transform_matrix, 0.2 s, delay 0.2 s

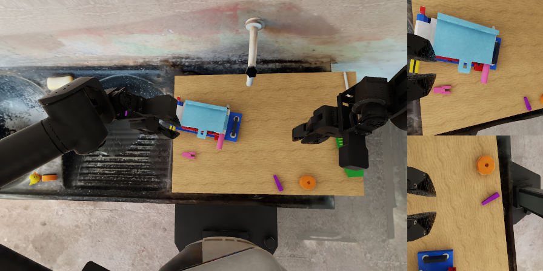R 356 -220 150, -22 30 -93, 19 95 26, 24. L 388 143 149, -13 -43 -89, -99 8 10, 18. Camera 281 -5 890, 12 9 -99, 1 -100 -9
right matrix: -0.957 0.191 -0.217 0.356 0.120 0.946 0.301 -0.220 0.263 0.262 -0.929 0.150; gripper: 0.024
left matrix: -0.032 -0.991 -0.127 0.388 -0.898 0.085 -0.432 0.143 0.439 0.100 -0.893 0.149; gripper: 0.018

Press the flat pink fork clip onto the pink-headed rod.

right matrix: -0.957 0.191 -0.217 0.356 0.121 0.946 0.302 -0.220 0.263 0.263 -0.928 0.150; gripper: 0.025
left matrix: -0.016 -0.995 -0.095 0.368 -0.947 0.046 -0.319 0.124 0.322 0.084 -0.943 0.125
